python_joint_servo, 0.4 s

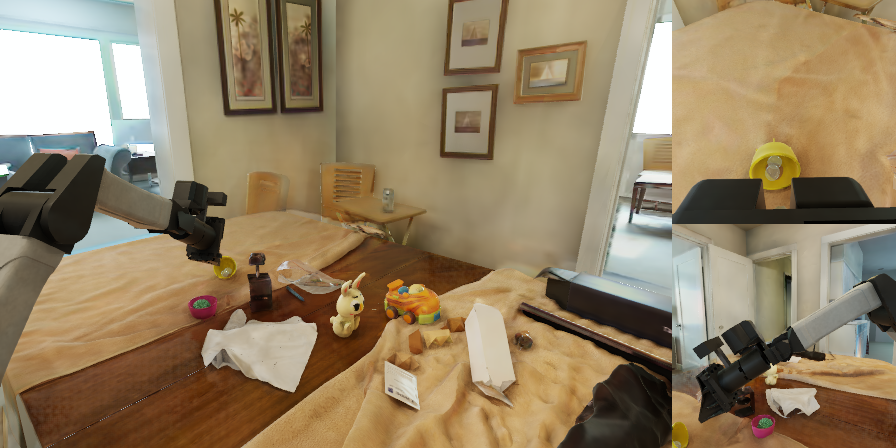R joints 38 131 101 -1 -2 -2, 483 391 72, 64 56 -52, 66 -75 1, 0. Camera 126 -466 437, 63 72 -29, 76 -65 0
arm.servo_j([0.671, 2.291, 1.768, -0.025, -0.043, -0.030])
arm.gripper.move(0.000)

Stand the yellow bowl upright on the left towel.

arm.servo_j([0.669, 2.307, 1.819, 0.006, -0.062, -0.044])
